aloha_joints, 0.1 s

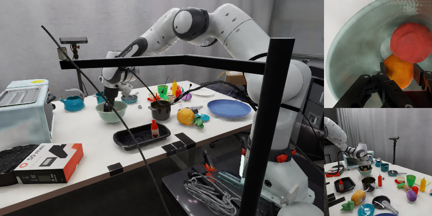R joints 13 50 15 -82 -6 141 -33, 682 349 36, 10 18 -98, -87 49 0, 47. Camera -338 570 485, 82 -44 -38, -48 -88 0
[0.231, 0.878, 0.270, -1.433, -0.108, 2.459, -0.581, 0.54]

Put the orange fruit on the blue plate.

[0.231, 0.878, 0.270, -1.434, -0.106, 2.459, -0.581, 0.08]
